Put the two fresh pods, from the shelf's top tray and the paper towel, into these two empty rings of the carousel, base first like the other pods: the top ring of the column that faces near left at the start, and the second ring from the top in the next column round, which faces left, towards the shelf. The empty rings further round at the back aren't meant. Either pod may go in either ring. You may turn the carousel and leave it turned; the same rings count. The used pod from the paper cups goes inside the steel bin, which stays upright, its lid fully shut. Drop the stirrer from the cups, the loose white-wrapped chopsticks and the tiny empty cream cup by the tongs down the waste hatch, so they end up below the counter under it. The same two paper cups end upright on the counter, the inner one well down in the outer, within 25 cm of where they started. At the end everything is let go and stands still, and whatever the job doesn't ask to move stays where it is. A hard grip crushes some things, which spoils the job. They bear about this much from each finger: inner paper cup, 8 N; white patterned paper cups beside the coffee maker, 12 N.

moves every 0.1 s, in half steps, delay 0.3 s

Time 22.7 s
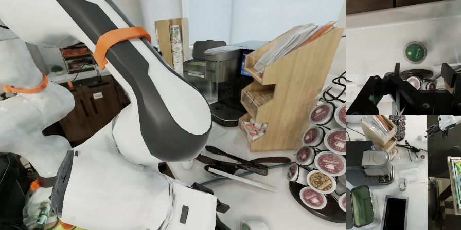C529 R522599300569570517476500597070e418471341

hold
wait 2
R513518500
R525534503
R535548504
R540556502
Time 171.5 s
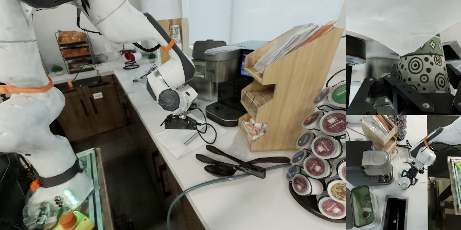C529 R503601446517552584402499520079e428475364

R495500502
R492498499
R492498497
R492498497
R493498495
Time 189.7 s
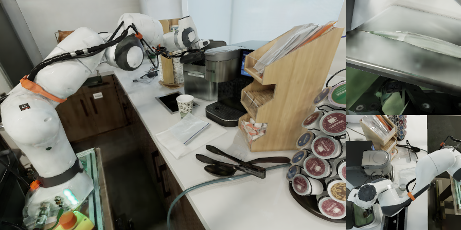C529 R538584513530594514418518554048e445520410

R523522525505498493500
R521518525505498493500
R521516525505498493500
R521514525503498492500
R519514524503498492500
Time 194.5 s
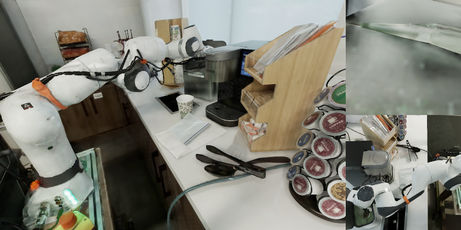C529 R546594515532593515418519554048e446542415

R500494500500500500500
R501490498
R501486496499500497500
R502482494
R503480492497502497500
R502478490497502497500
R502476488495504496500
R500478487493504495500
R499478485493506495500
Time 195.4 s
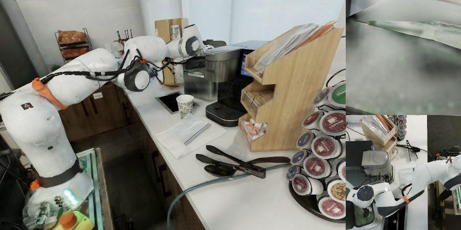C529 R546593515533593515418520554048e447542414

R499480485491506495500e493446495
R496484488493506495500
R492488493494506498500e494456498
R488494498
R488496498e498462495
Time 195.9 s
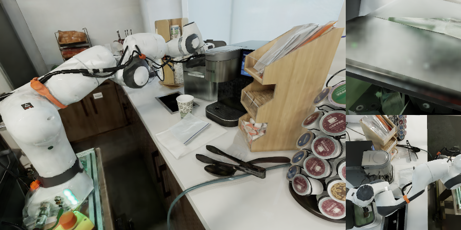C529 R548590513536592513419524554048e447539414

R489496496e498462493
R488496498e500462494
R488498498e501462492
R491498497e501464492
R493498495e501466492
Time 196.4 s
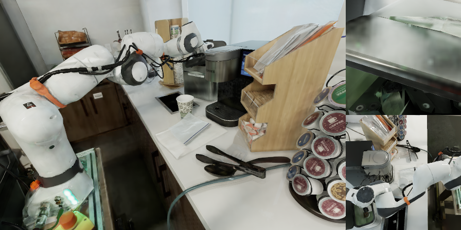C529 R548589513538592511420526554048e446538415

R493500495e503470492
R495500496e503472492
R497500497e503476492
Re505482493
R506500496e505488493
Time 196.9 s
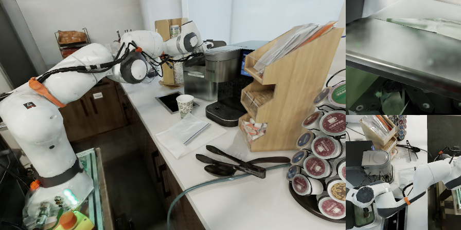C529 R547588513537592511420525555048e445537415

R508500496e505490493
R507502498e505492493
R504502499e504492495
Re504492495
R497502508e504492495
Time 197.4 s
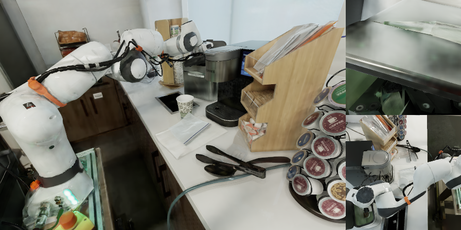C529 R546588512536593510420525555048e445535414

R495502507e504492495
R497502508e504492495
R498502506e504492495
R499502504e504492495
R501502504e504492495
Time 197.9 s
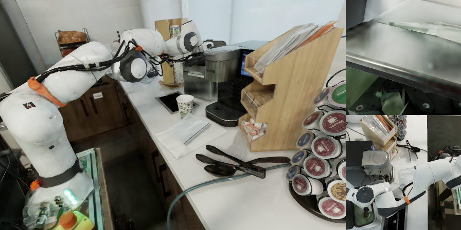C529 R547588512537593510421526555048e445535414

hold
Re505492493
Re505490493
Re505486493
Re505484493
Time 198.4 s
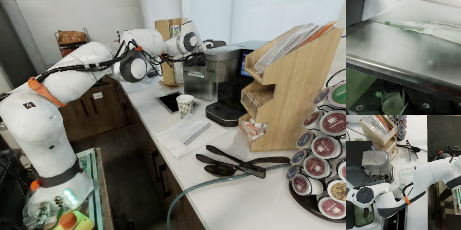C529 R547588512536593510421525555048e445535415

Re505480493
Re505478491
Re505474491
Re505474491
Re505472491
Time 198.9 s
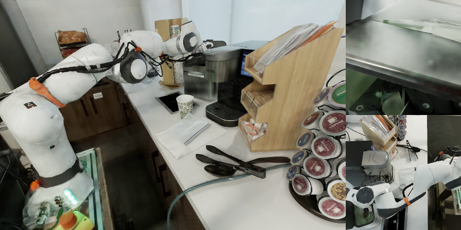C529 R547589513536593510421525555048e445537415

Re503472491
Re503472491
Re503472491
R501496496499502497500e494470498
R505494493498502495500e494470500
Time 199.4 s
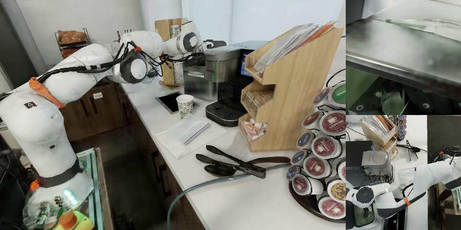C529 R547588513537592510420525555048e445537415

R506490489496504494500
R509488488496504494500
R512482483495506492500
R513480481493508491500
R510482484495506492500
